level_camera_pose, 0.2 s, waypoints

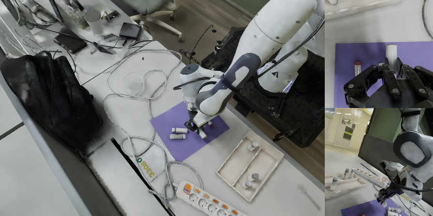R 163 912 351, 22 91 -35, -85 1 -53, 22. Camera 983, -1 89 46, 100 1 0
R541728338522591465415501447022

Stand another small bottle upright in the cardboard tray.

R540728337522591465415500447000
